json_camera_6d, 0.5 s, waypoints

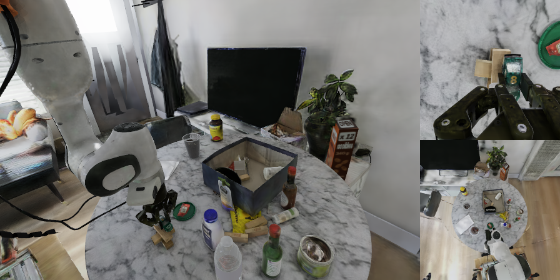R -149 264 628, 11 86 50, 69 -43 58, 26. Camera 587, -8 -88 -47
{"arm": {"position": [-0.149, 0.264, 0.628], "rotation": [-0.713, -0.276, 0.645, 0.692, -0.427, 0.582], "gripper": 0.026}}

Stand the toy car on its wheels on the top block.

{"arm": {"position": [-0.157, 0.278, 0.629], "rotation": [-0.705, -0.285, 0.650, 0.701, -0.423, 0.574], "gripper": 0.000}}
